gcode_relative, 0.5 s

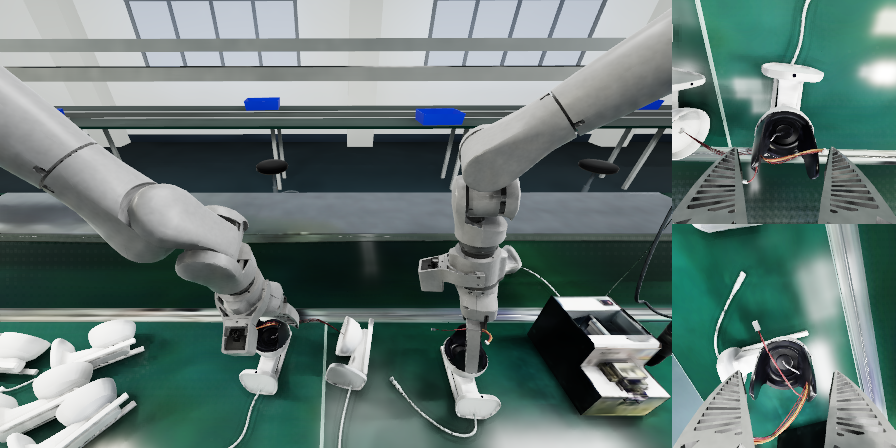R 230 -256 109, -6 -18 -98, 94 -33 0, 115. L 276 173 108, 37 0 -93, -1 100 -1, 114. Base. Camera -111 24 627, 84 0 -55, 0 -100 0

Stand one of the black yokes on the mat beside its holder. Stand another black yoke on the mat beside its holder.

T1 G91 G1 X0.7 Y-1.0 Z-1.3 A0.0 B-0.2 C0.0 S114.2
T2 G91 G1 X0.0 Y1.0 Z-2.4 A-0.1 B0.2 C0.2 S114.3
